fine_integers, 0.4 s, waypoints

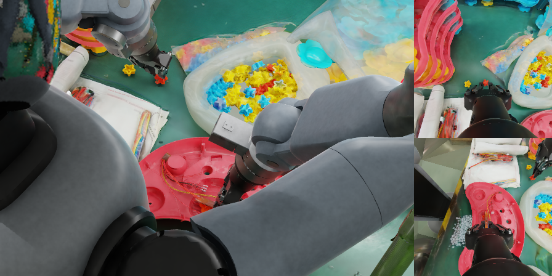R 326 -42 31, -8 33 -94, 98 22 -1, 12. L 511 224 26, 33 5 -94, 16 -99 0, 19. Camera -171 -357 1126, 46 31 -83, 56 -83 0
32640,-4185,3133,-17834,-22267,-2963,1240,51108,22419,2599,-30614,-2416,-5266,1855

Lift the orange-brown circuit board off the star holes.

35099,-3319,3903,-16683,-23075,-2905,770,52146,19774,7372,-30659,-2100,-5386,1448
